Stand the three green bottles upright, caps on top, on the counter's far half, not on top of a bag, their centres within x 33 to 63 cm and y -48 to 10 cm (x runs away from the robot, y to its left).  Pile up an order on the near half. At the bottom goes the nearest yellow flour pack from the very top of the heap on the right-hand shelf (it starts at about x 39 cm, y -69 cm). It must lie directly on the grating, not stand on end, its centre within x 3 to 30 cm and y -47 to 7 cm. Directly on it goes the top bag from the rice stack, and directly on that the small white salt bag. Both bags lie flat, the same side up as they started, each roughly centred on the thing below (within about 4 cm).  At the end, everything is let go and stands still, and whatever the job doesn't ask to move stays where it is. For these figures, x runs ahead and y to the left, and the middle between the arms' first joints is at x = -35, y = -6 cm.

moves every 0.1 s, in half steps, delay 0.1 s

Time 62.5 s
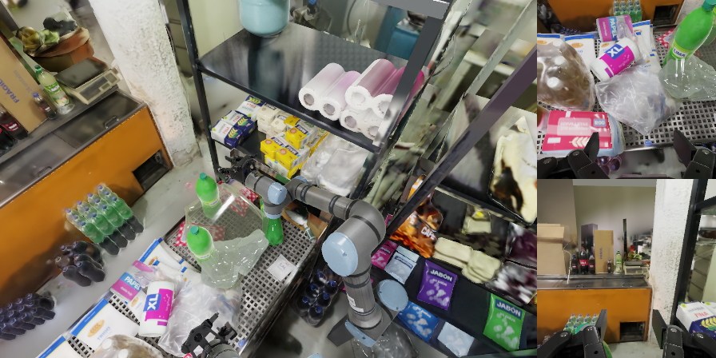C554 R449733448423513563563500577057 L455734278463587532566501575088

R504518504
R503518503
R501518501
R500518503
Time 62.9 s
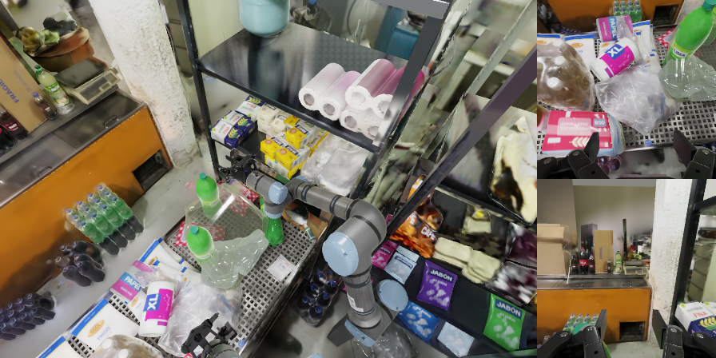C554 R450733448423513563563500577057 L455734278463587532566501575088

R499518501
R499518501
R499516501
R499514501
R499508501
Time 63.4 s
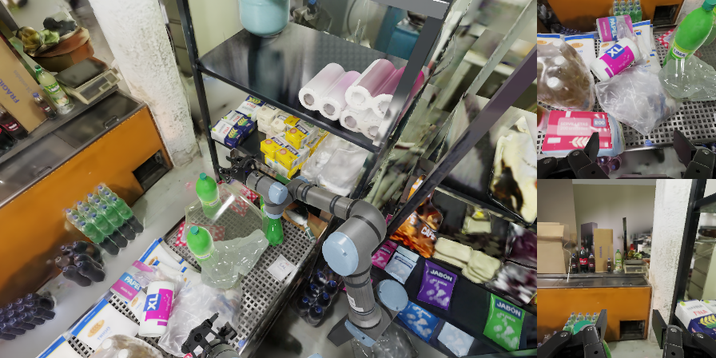C554 R450734449423514563563500577057 L455734278463587532566501575088

hold
hold
hold
R500496500
